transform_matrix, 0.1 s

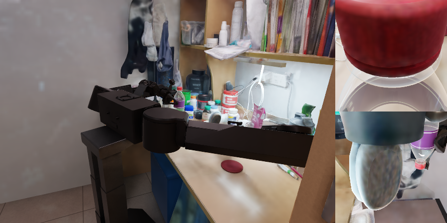R 559 -120 137, 31 95 10, -95 31 2, 90. L 570 189 180, 16 -94 -29, -98 -17 1, 64. Base. Camera -250 -631 540, 62 70 -34, 75 -66 0
right matrix: 0.013 -0.951 0.308 0.559 0.106 0.308 0.946 -0.120 -0.994 0.021 0.105 0.137; gripper: 0.090
left matrix: 0.061 -0.985 0.164 0.570 -0.286 -0.175 -0.942 0.189 0.956 0.011 -0.292 0.180; gripper: 0.064
base: 0.000 0.000 0.000

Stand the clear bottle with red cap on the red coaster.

right matrix: 0.018 -0.952 0.306 0.561 0.101 0.306 0.947 -0.123 -0.995 0.014 0.101 0.147; gripper: 0.091
left matrix: 0.038 -0.986 0.161 0.556 -0.283 -0.165 -0.945 0.169 0.958 -0.009 -0.286 0.195; gripper: 0.023
